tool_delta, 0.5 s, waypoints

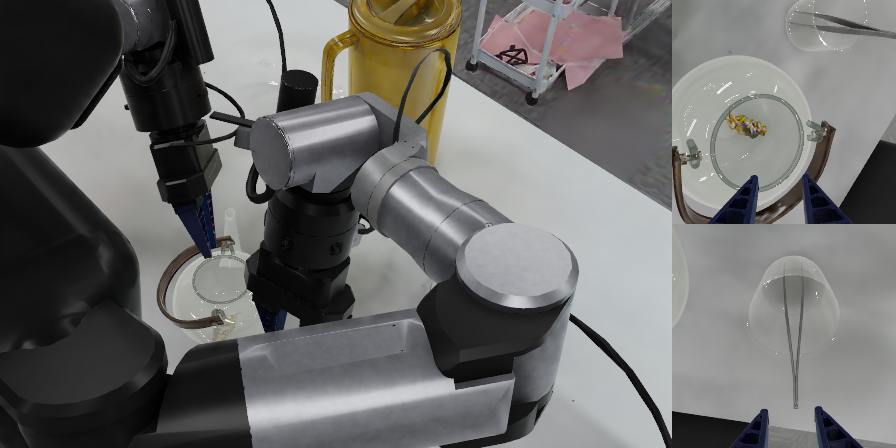R -53 807 473, -14 98 -14, 85 4 -52, 28. L -151 795 611, 25 84 -48, -5 -48 -88, 28. Camera 946, 0 78 63, 100 0 0

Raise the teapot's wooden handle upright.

R582462507553518497501 L454469492458522465501
